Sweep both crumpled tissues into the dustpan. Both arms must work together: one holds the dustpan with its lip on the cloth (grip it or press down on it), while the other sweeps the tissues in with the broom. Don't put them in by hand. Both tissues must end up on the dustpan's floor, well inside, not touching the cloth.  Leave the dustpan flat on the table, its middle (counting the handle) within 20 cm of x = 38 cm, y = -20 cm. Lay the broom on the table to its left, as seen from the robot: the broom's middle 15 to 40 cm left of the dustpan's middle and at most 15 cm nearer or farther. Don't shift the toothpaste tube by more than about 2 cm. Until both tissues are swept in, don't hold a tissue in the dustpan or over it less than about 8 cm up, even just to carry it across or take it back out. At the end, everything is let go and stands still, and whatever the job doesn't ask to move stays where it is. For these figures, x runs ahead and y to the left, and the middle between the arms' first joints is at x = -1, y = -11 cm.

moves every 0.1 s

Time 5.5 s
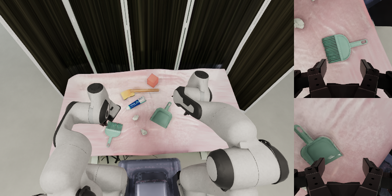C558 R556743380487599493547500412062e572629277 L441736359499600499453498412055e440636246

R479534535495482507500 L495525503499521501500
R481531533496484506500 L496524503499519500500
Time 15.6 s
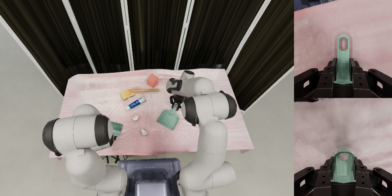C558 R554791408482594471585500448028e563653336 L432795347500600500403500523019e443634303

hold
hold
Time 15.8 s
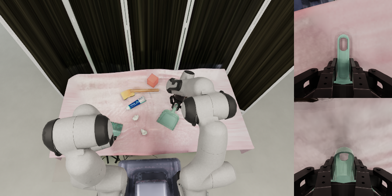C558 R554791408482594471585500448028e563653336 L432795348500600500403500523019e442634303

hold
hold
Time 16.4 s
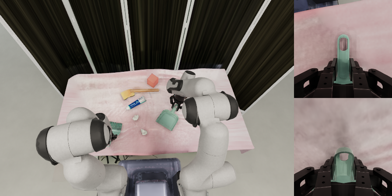C558 R552788405479594472581501442028e564650333 L434790347500600494401501513019e441631294

R487484467501524499490 L516456505490481501490
R486490463501526498490 L521459506489480501490
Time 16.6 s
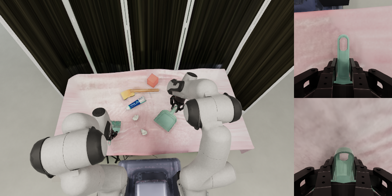C558 R551786401475594475574501433028e564647329 L436783348501599489400501503019e441630285

R486494462501526498490 L525466506488479501490
R486497462501526497490 L528473506487478500490
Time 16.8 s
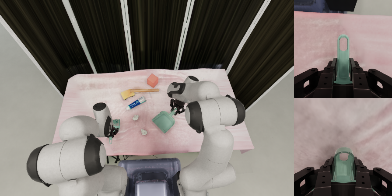C558 R549785395472594478564501424028e564643324 L438777349502599483400500491019e441629280

R486498463501526497490 L531479507486478498490
R485497464501527497490 L532484507485478497490
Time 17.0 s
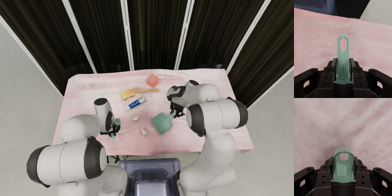C558 R547786389470594482554500416028e564641320 L442773349505597478402501479019e441629279

R485498465501526497490 L532487508485478497490
R486500466501526498490 L531490509485478496490
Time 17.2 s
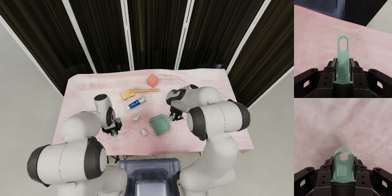C558 R545786384469594486542500409028e564639316 L447770350511596473405502468019e441629279

R488502471501523498490 L531493510485478496490
R490505476501521498490 L531496510485478495490
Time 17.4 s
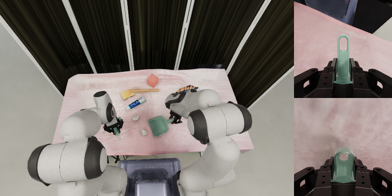C558 R544787379468594490532500405028e563637314 L451766351517593469410503457019e442629280

R493507484500515498490 L531498511484478495490
R494509490500510498490 L531499511484478494490
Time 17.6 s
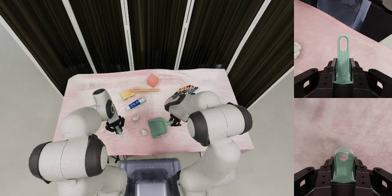C558 R543788376467594492525500403028e563637312 L455764352525591466416503447019e442629282

R496506497501505495490 L531500512485478493490
R496503502502503493490 L530500513485478493490
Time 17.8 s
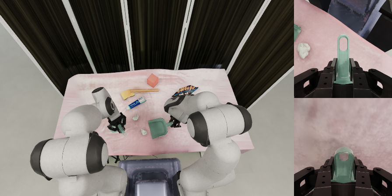C558 R544789375469595493523500403028e563637312 L460762353533587464422503437019e442630284

R496501504502502493490 L530500513486478492490
R496500504501501495490 L529499513486478491490
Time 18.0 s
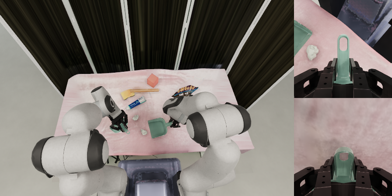C558 R543790375471595494522500402028e562637312 L464760354541584464430503429019e442630285

R498500503501501496490 L527499513487478490490
R500500503501501497490 L526500512487477490490
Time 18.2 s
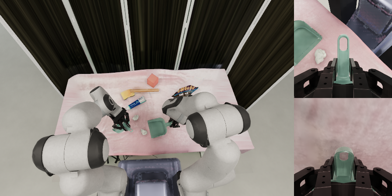C558 R543790375471596494521500402028e562637312 L469758355550579465439503421019e442630287

R500500503 L526500512488477489490
R500500502 L526500512489477489490
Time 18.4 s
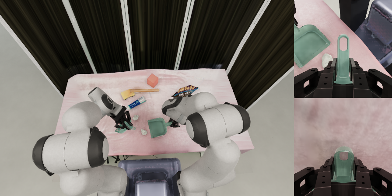C558 R543790375472596495521501402028e562637312 L473756357559574468449504414019e442630287

L526501512489477489490
L525502511490477489490
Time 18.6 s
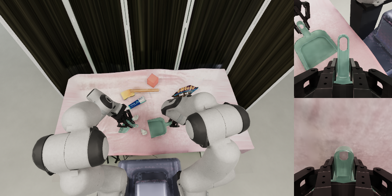C558 R542790375473596495521501402028e561637312 L477754359567569473460504409019e442630287

L525505509491477488490
L524506507491477488490
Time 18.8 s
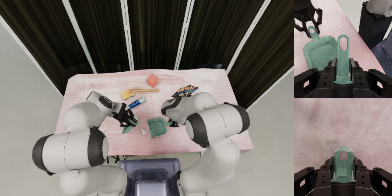C558 R542790375473596495521501402028e561637312 L482753361575563479471504404019e442630287

L523510506492477488490
L522513507493477488490
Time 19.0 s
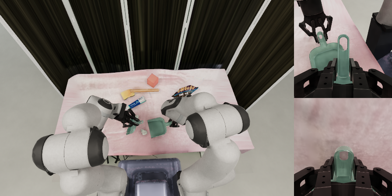C558 R542790375473596495521501402028e561637312 L486752362581556487482502402019e442630287

L519519507495477489490
L515523506497480490490
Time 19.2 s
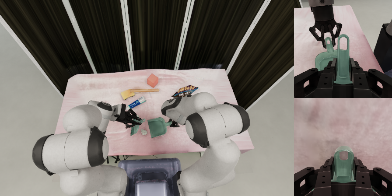C558 R543790376473596495520501402028e561637312 L489751363587550496494501400019e442630287

L510525503498485493490
L506527502498487495490
